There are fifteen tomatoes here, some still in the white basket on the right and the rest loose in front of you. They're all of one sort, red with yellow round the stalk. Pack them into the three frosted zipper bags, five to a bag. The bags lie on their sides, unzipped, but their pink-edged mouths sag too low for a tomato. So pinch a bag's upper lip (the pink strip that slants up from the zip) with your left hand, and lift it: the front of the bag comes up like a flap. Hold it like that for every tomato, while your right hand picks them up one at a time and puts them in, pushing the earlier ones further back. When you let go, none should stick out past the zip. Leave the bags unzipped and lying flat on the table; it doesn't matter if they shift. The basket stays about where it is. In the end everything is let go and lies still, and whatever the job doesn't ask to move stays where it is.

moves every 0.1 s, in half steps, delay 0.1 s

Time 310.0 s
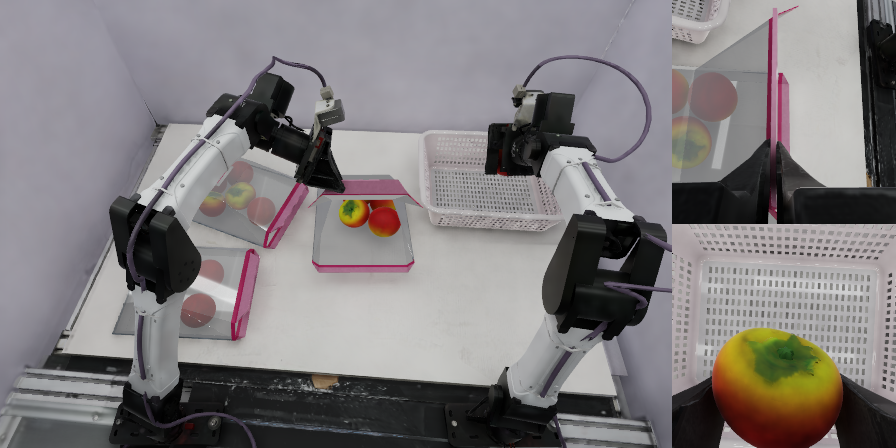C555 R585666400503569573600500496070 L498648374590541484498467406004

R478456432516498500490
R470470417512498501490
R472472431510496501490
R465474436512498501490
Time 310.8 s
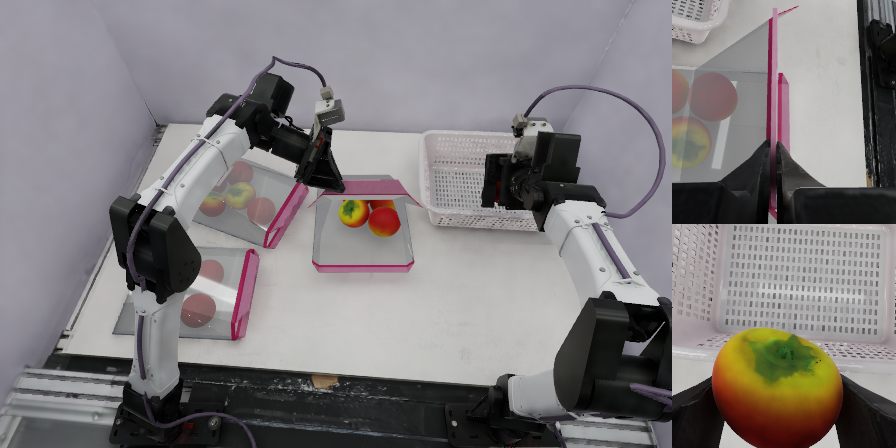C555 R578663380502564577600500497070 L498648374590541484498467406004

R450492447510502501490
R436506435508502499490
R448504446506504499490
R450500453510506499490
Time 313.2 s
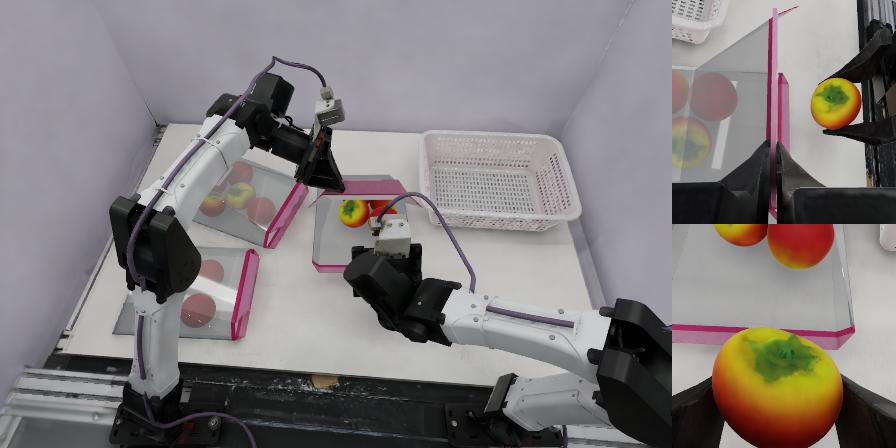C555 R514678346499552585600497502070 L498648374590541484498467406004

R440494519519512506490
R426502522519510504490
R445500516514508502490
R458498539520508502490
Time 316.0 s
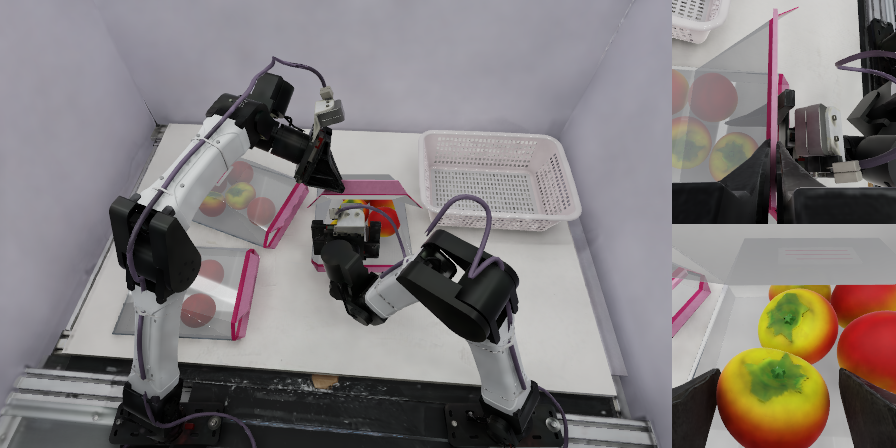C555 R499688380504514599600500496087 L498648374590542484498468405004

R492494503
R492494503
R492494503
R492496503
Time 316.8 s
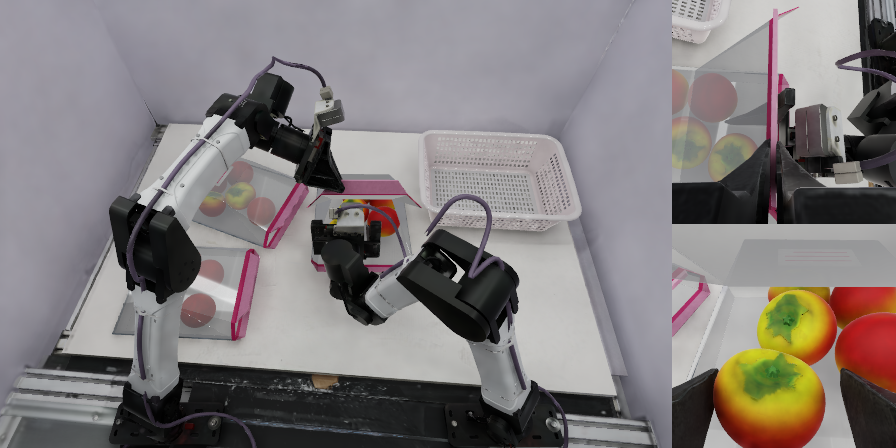C555 R499688380504514599600499496088 L498648374590542484498468405004

R494496503
R494498503
R494498501
R496498500
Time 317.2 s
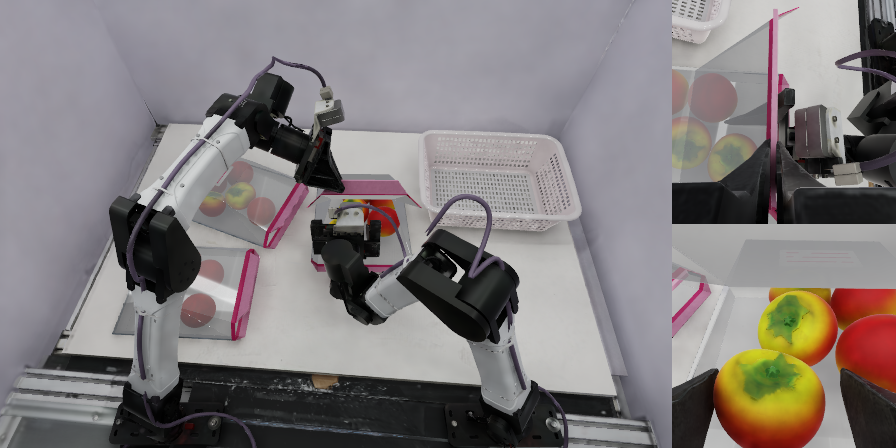C555 R499688380504514599600498497088 L498648374590542484498468405004

R496498502
hold
hold
hold
hold
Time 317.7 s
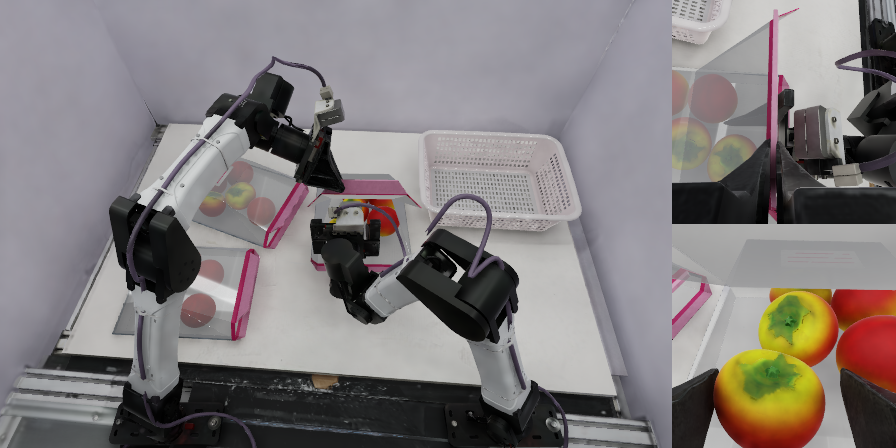C555 R498688381503514599600499497088 L498648374590541484498468405004

hold
R500490478492500501500
R499480458486500502500
R498466432476500501500
R498454410470500499500
R502456397466500498500
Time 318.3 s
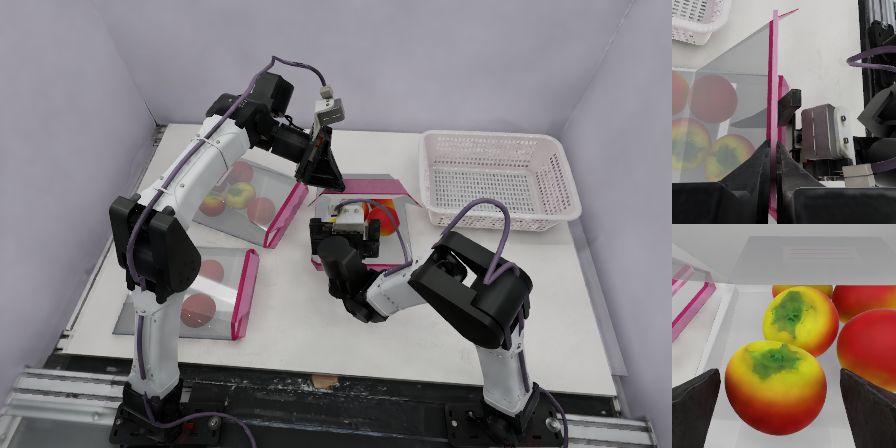C555 R498686379503518598600500497088 L498648374590541484498468405004

R512468394463502494500 L498502496
R530486392458504487500 L498502496
R550504392455506479500 L498502496
R555518413463508476500
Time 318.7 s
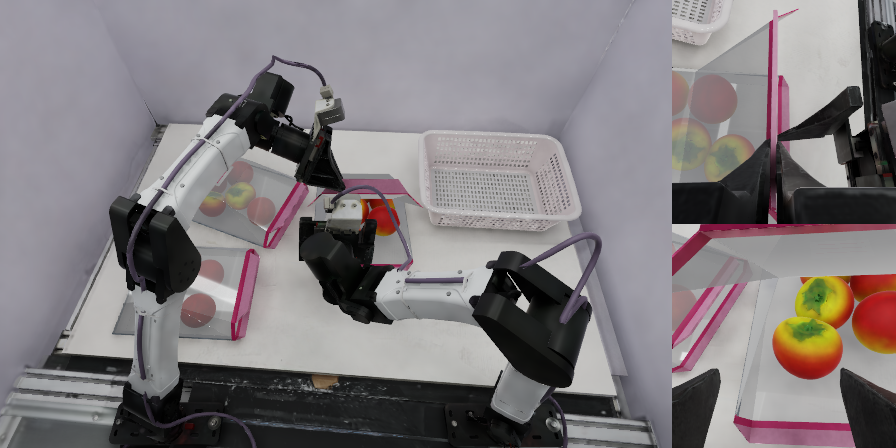C555 R492673365496531595600509501088 L498647374590541484498468405004

R573516419469508477500
R592514423473508477500
R606504420475506477500
R618496424480504480500
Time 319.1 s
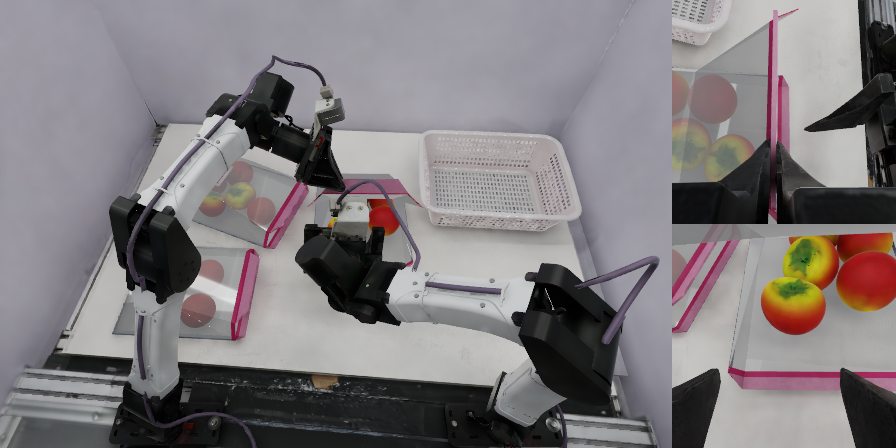C555 R496671355497544590600509499088 L498647374590541484498468405004

R629508429481504478500
R637526432483504474500
R613538449485504472500
R613538453485504472500 L499506492502500500497
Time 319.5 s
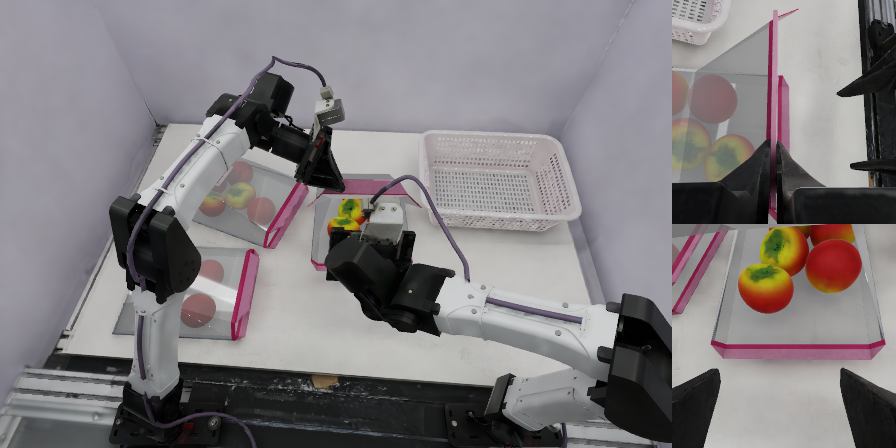C555 R507664347495548588599512500088 L498648374590541484498468405004

R618534456485504472500 L499512488504500500497
R631532451485504472500 L498516482508500501497
R614530457487504473500 L500512486
R612532455487502471500 L502518480510498501497
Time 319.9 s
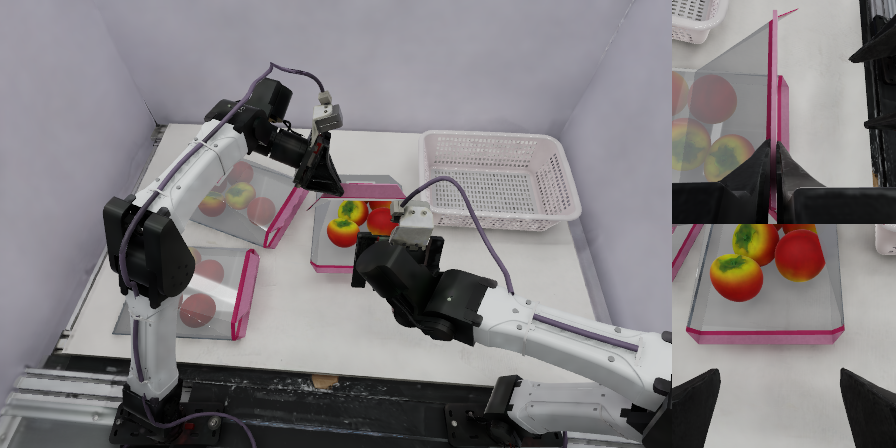C555 R518662342495551586599513499088 L498649372590541484497471404004

R614540455484502468500 L503526473514496502497
R627542449482502466500 L502536468518496502497
R627536449484502468500 L504544461530494503497
R619536448484500470500 L504554461540494501497
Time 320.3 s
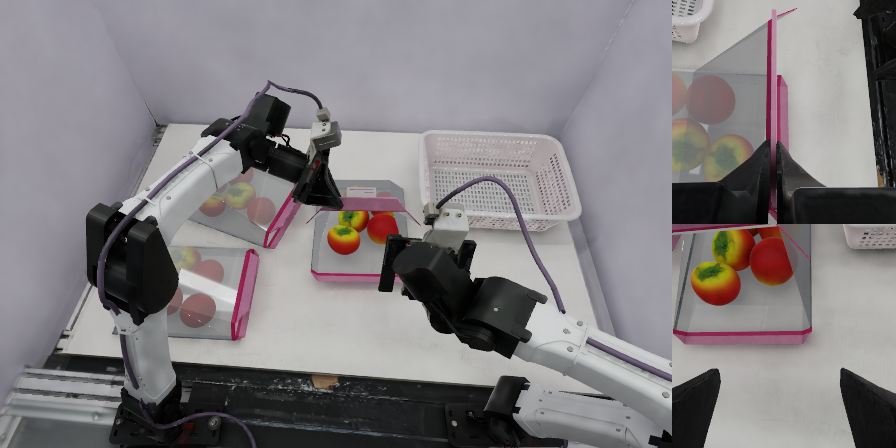C555 R529659338495552585599514498088 L497653366590541485495477403004

R590548460484498468500 L502558468551492502497
R565556468482498466500 L506554479557490502497
R544560479484498466500 L507554493561490501497
R538560484484500468500 L507560505564488501497
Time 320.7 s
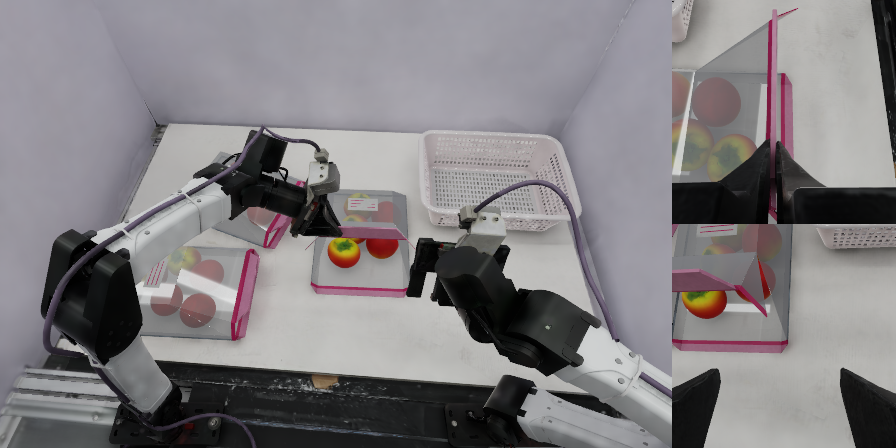C555 R537656334494551586599515498088 L497659355590542490493492401004

R537554486486502469500 L508566513566488501497
R537550486489502473500 L506570517568488500497
R535542488491502475500 L507572523568488500497
R527524493496504482500 L507576527570488500497
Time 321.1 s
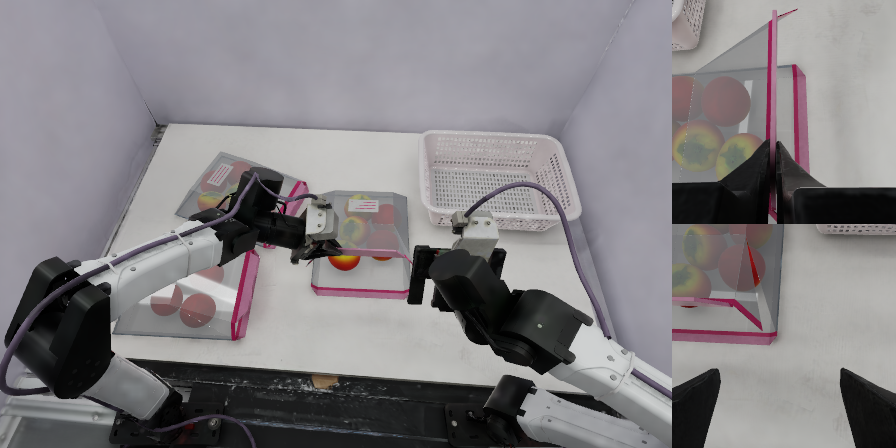C555 R539662332497557582600507499088 L496667348591541502493521402004

R518506500501504490500 L506576534571486502497
R510498503504504496500 L502574538567484502497
R506496503 L499558542553482502497
R502498504 L497552545547482503497
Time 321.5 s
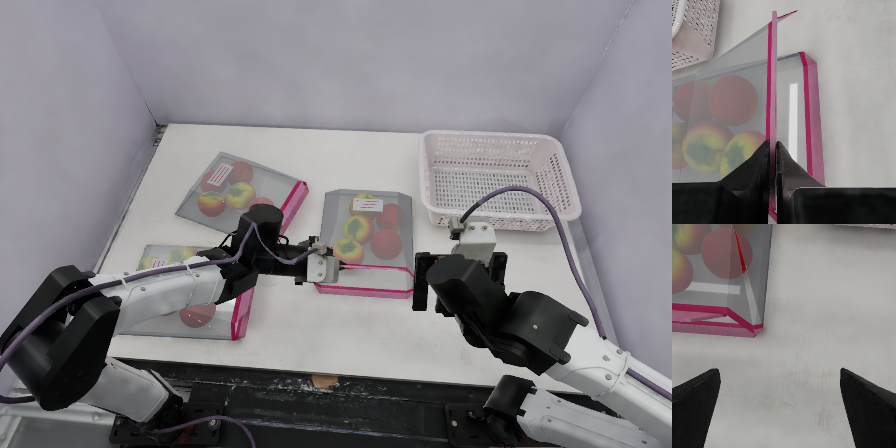C555 R542664332501558581600500498088 L498676345593536510492546412004

L495548547543480503497
L495546547541480503497
R496498500 L493540547537480504497
R496498500 L491534547533480504497
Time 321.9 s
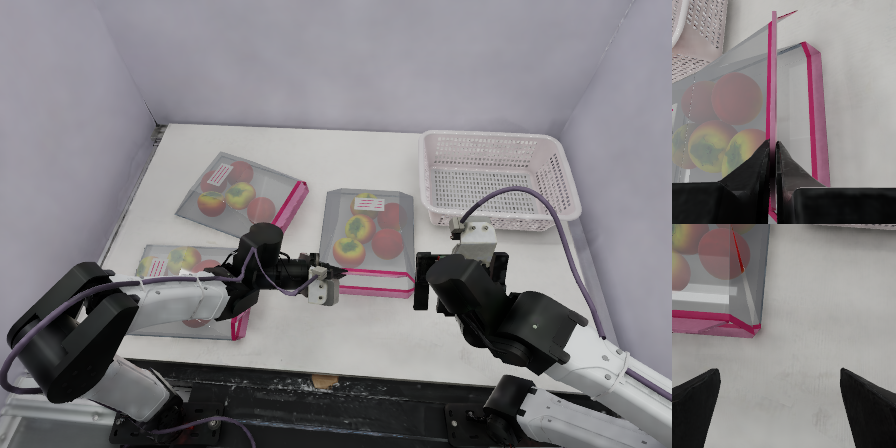C555 R542664332502558581600499498088 L498680345593534514492557418004

R496498500 L491532547531480505497
R496498500 L489534546530478503497
R496498500 L489534546533478504497
R496498500 L489530544528478503497
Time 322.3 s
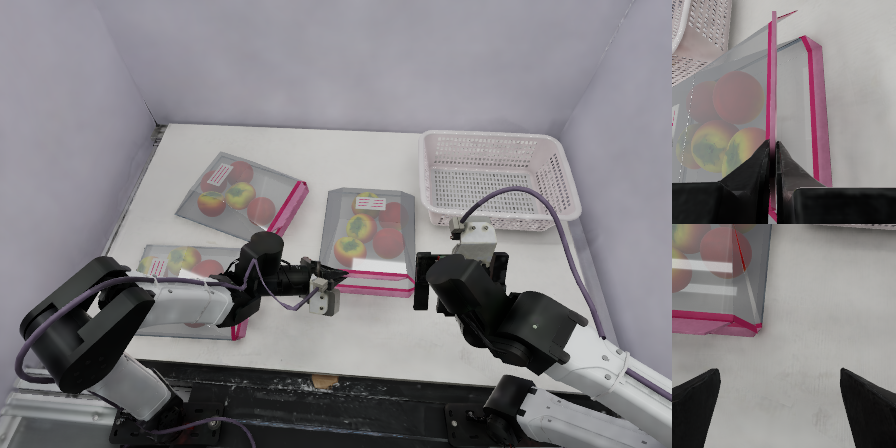C555 R542664332502558581600499498088 L499683345593532516492564423004

R496498500 L487522544523478503497
R496498502 L487516544519478504497
R496498502 L487514544515478504497
L487514544515478504497
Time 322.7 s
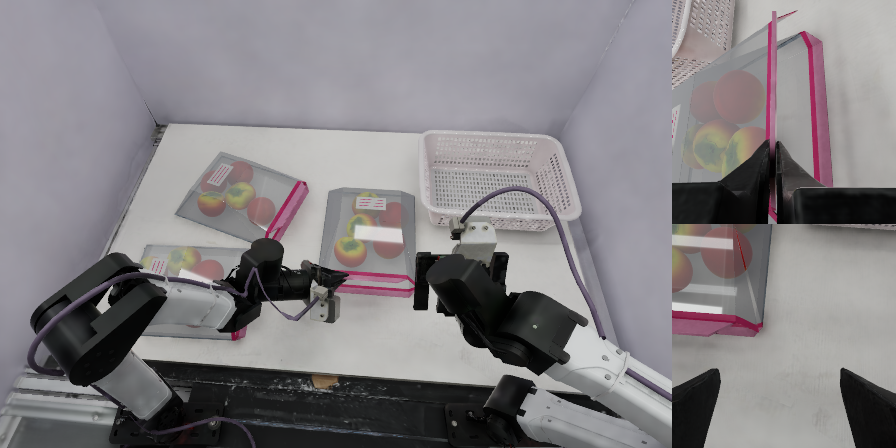C555 R542664332502558581600499498088 L499685345594530518492568427004

L487514544515478504497
L487512542515480504497
L484508538511480505497
L484504534509480505497
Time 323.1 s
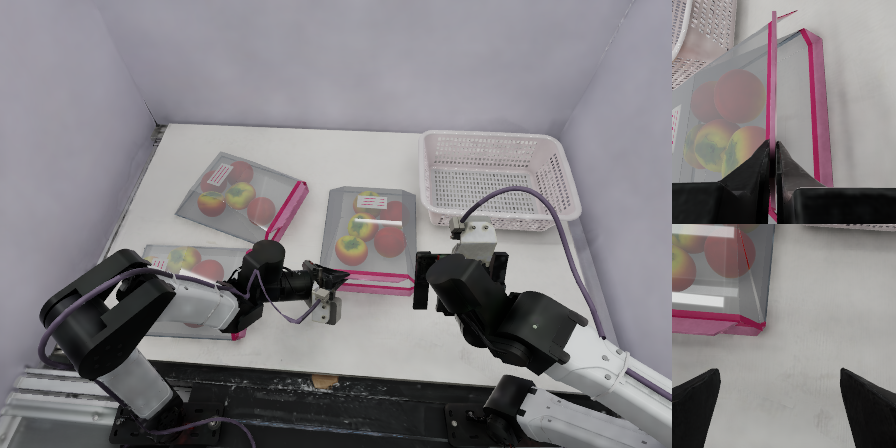C555 R542664332502558582600500498088 L499687346594529519492571430004

L484502532506480503497
L485502528504482504497
L485500528504484504497
L487498526502486502497
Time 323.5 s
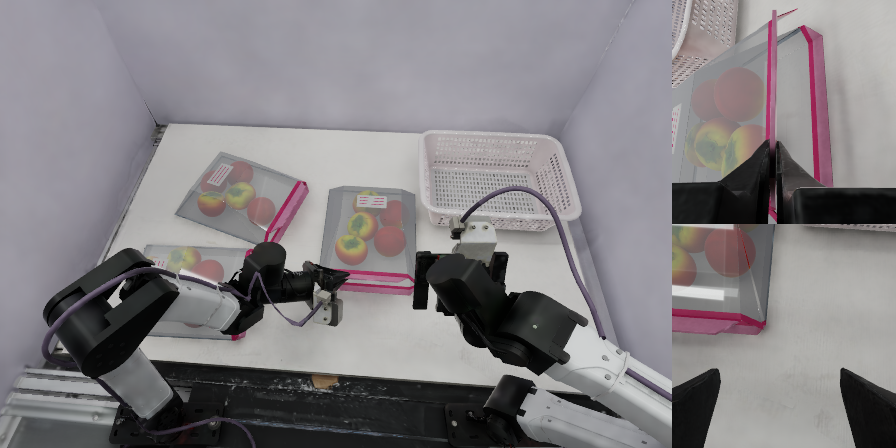C555 R542664332502558582600500498088 L499687346593530521493572431004

L488498521502488502497
L492496515502492500497
L495496509
L498496504
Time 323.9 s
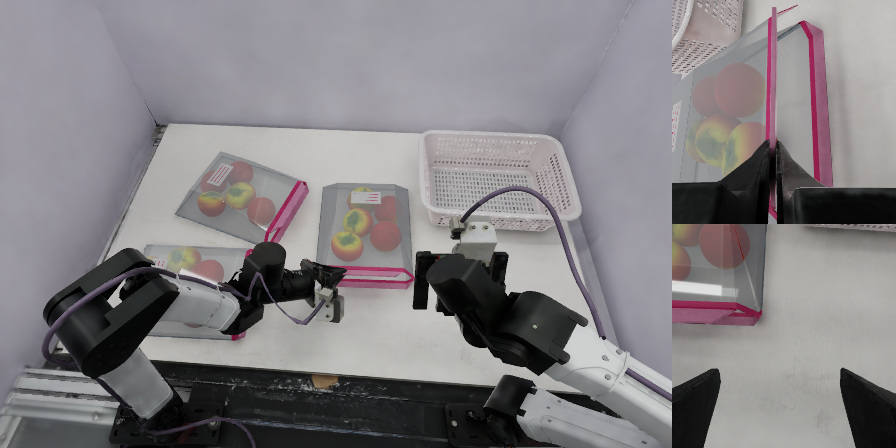C555 R542664332502558582600500498088 L498688349591531527496573431004

L500494500
L504494498
L504494496
L504494496
L504494496
L504496496
L504496496
L504496496
L504496496
L504496496500504498539
L504494496500504498539
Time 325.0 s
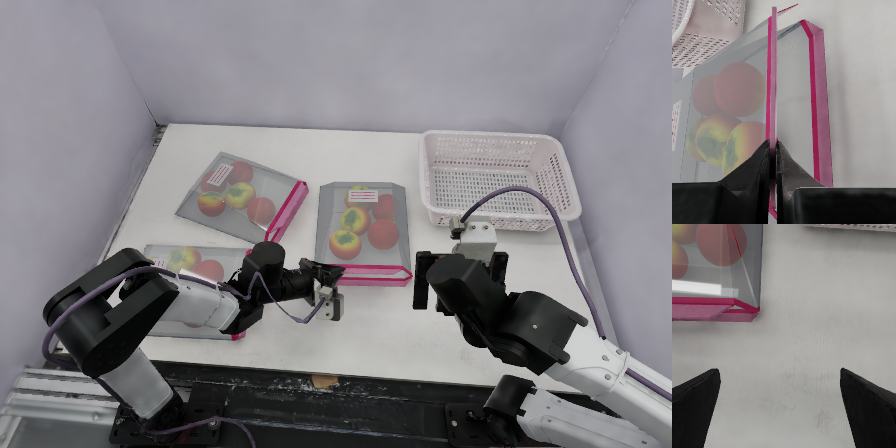C555 R542664332502558582600500498088 L497688350591531529497573432006

L504498496498504500534
L507506487496506502500
L506508485494506503500
L506508485494506503500
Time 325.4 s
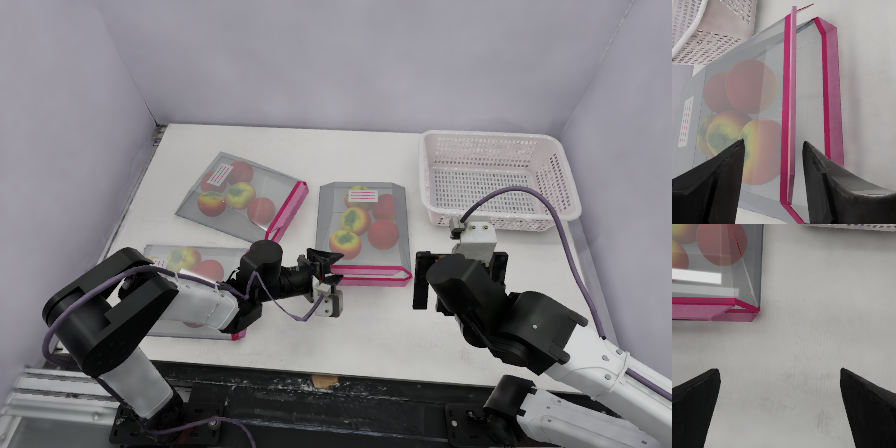C555 R542664332502558582600500498088 L497686352590529531500574433042

L505508487494506503500
L498498478496504502500
L490484467
L476454452
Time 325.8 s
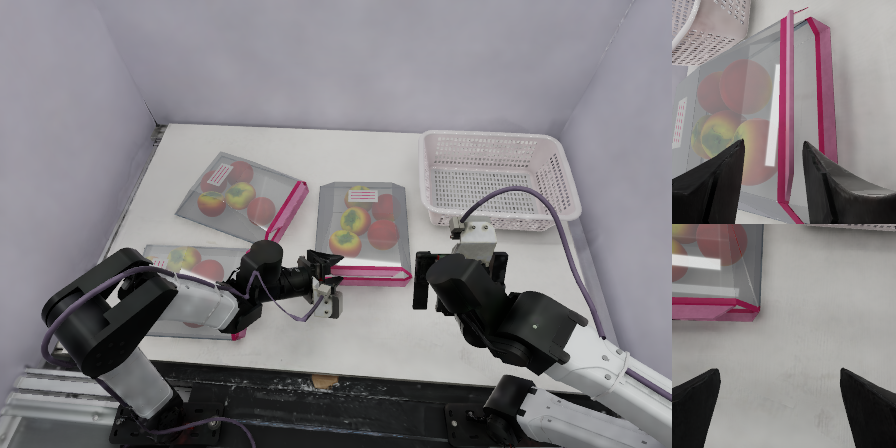C555 R542664332502558582600500498088 L497686351591530530498573432042

L463440440
L452430449
L448432464493498507500
L451462475487498512500
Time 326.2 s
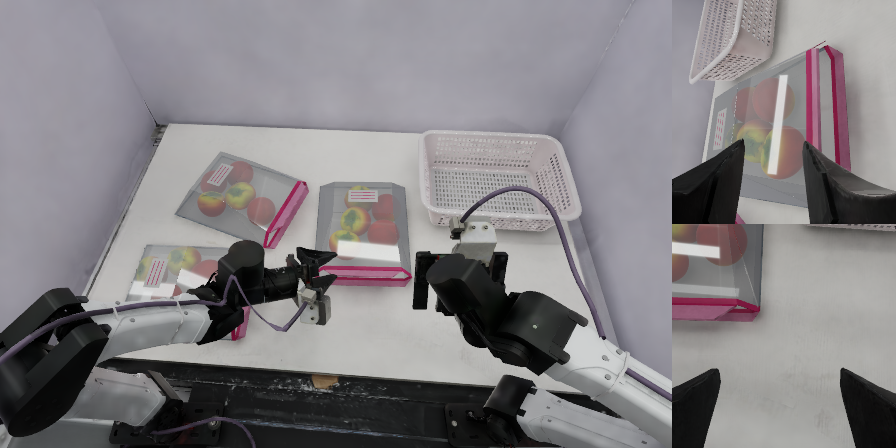C555 R542664332502558582600500498088 L493671344593524530501577436042

L460482484483500514500
L477502495485500512500
L488512497487500510500
L496516498491500507500
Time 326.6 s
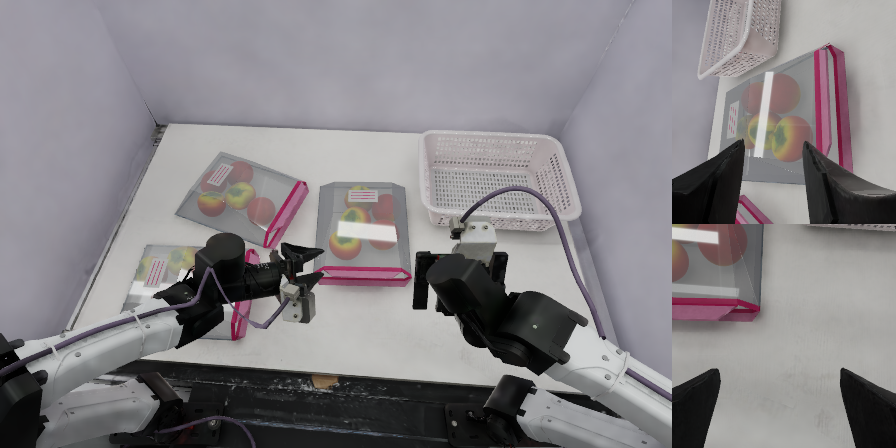C555 R542664332502558582600500498088 L487664341592527529499575434042

L498510500494500505500
L500502504
L501498506
L501496506
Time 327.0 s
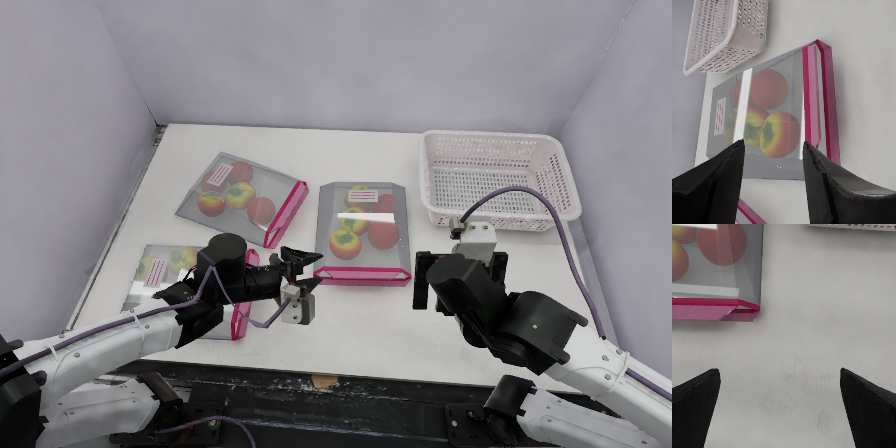C555 R542664332502558582600500498088 L487667340591530528497573431042

L501496506
hold
hold
L500504502
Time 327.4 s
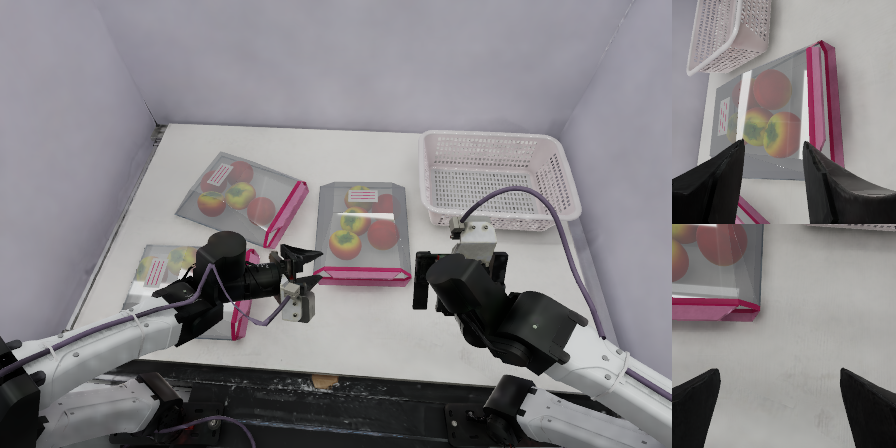C555 R542664332502558582600500498088 L487666341591530528497573432042

hold
hold
hold
hold
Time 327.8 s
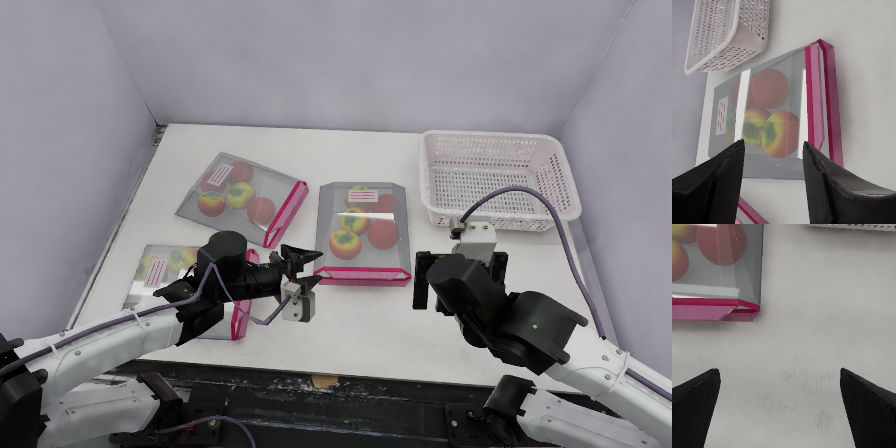C555 R542664332502558582600500498088 L487666341591530528497573431042

hold
hold
hold
hold
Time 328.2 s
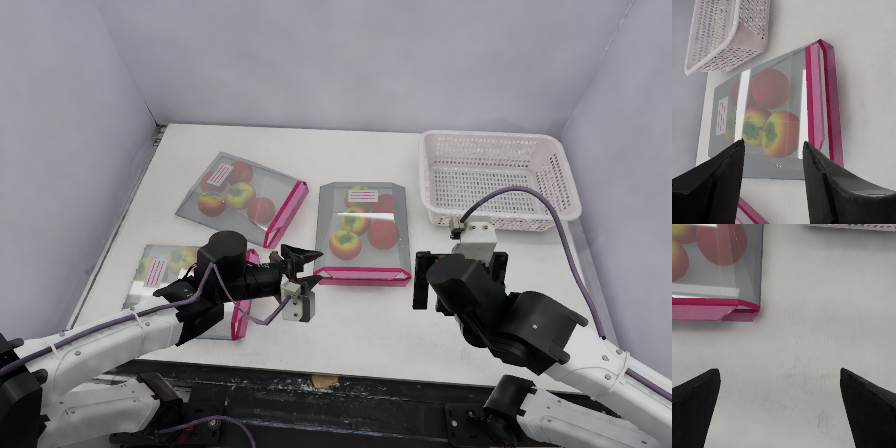C555 R542664332502558582600500498088 L487666341591530528497573431042

hold
hold
hold
hold
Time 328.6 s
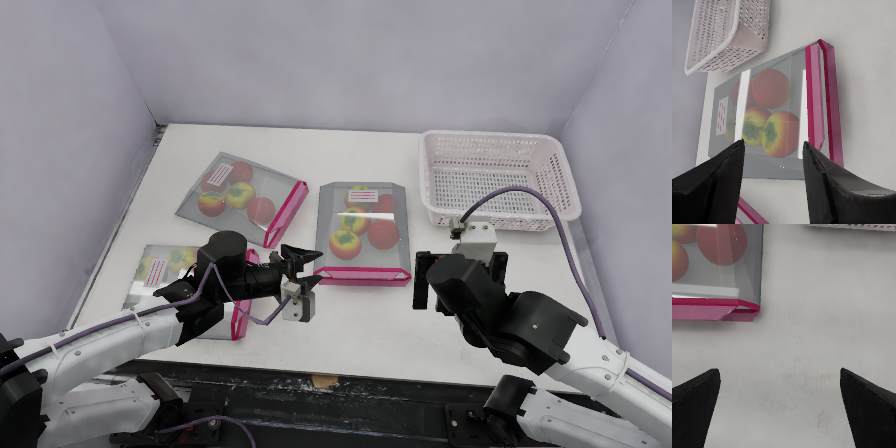C555 R542664332502558582600500498088 L487666341591530528497573431042

hold
hold
hold
hold
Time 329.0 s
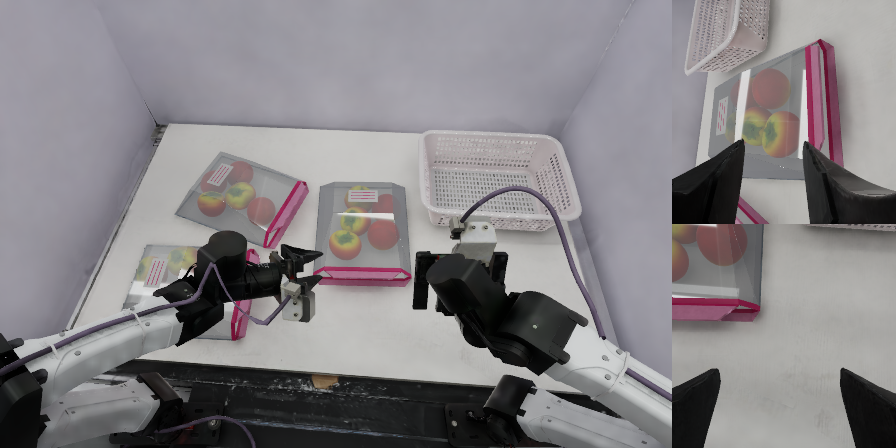C555 R542664332502558582600500498088 L487666341591530528497573431042

done
